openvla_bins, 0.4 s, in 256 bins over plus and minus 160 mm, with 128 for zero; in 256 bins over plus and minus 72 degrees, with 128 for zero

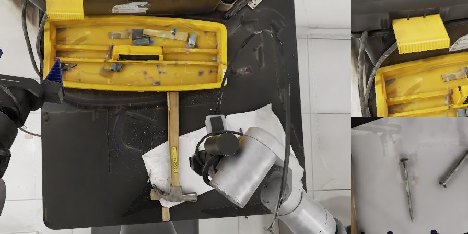R 88 115 755, -12 7 99, 99 -7 13, 30. L -273 -109 540, 6 -78 62, 99 14 8, 103. Camera 847, 11 -6 -99

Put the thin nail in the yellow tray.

128 131 131 125 129 128 75 128 128 128 128 128 128 255
